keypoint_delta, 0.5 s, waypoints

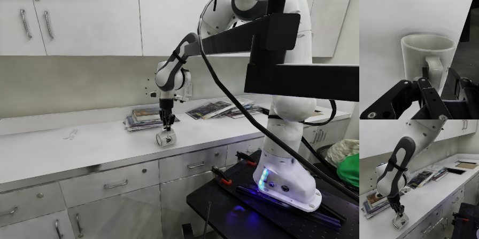R -70 361 849, -1 100 -4, 54 -3 -84, 33. Camera 466, 0 34 94, 100 0 0

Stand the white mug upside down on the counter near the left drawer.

R417527461641438587633442593
